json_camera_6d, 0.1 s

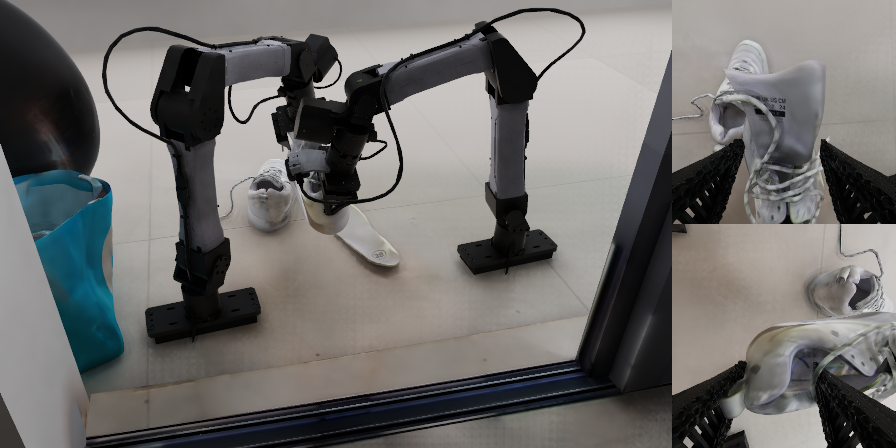R -16 -53 1202, -26 62 74, -18 -78 60, 70. L -59 -175 1294, 6 48 88, 97 -22 6, 80. Camera 778, 0 -82 -57
{"right": {"position": [-0.016, -0.053, 1.202], "rotation": [-0.948, -0.020, -0.317, -0.183, -0.782, 0.596], "gripper": 0.070}, "left": {"position": [-0.059, -0.175, 1.294], "rotation": [-0.219, -0.852, 0.476, 0.974, -0.219, 0.056], "gripper": 0.080}}

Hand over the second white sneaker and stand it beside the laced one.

{"right": {"position": [-0.016, -0.053, 1.203], "rotation": [-0.948, -0.020, -0.317, -0.183, -0.782, 0.596], "gripper": 0.030}, "left": {"position": [-0.059, -0.170, 1.300], "rotation": [-0.214, -0.847, 0.487, 0.975, -0.212, 0.059], "gripper": 0.080}}
